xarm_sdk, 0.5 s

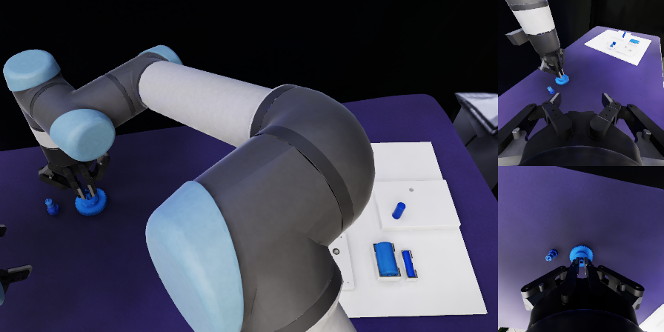R 559 278 50, -8 0 -100, 17 -98 -1, 11. L 397 363 138, 39 -66 -64, -86 -51 0, 85. Camera 7 61 803, 58 -11 -81, -19 -98 0
right.set_servo_cartesian([558.6, 277.7, 50.1, -179.2, 4.4, 10.0])
right.set_gripper_position(113)
left.set_servo_cartesian([397.0, 363.1, 138.1, -179.7, -49.9, -59.9])
left.set_gripper_position(847)

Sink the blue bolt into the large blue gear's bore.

right.set_servo_cartesian([553.1, 279.2, 51.6, -179.4, 0.4, 10.0])
right.set_gripper_position(12)
left.set_servo_cartesian([397.1, 363.2, 138.2, -179.6, -49.9, -59.9])
left.set_gripper_position(846)
